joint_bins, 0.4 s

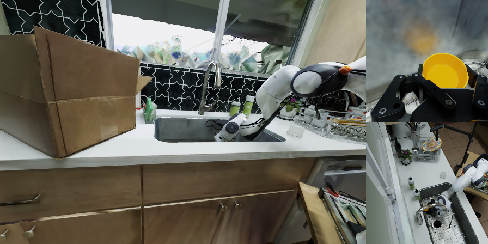R joints -21 51 -12 -93 -103 153 -39, 461 613 80, 79 25 -56, 30 -95 -1, 75. Camera -515 418 510, 81 49 -33, 54 -83 10

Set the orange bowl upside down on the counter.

128 128 128 128 128 128 128 174
